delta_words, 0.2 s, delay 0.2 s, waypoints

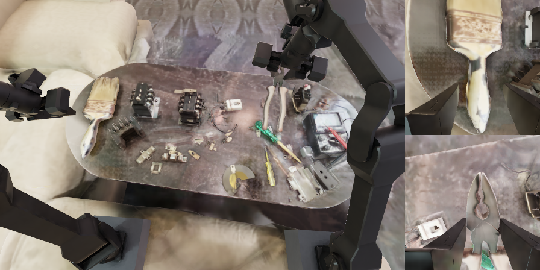R 227 453 416, -1 97 25, 96 8 -27, 29. L -392 479 300, 31 92 25, 95 -31 -4, 45. Camera 590, 0 90 44, 100 0 0

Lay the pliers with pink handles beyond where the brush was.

R right 18 down 9 away 13 tipaway 2 ccw 8 tipright 5 close 29 L right 0 tipnear 1 close 1
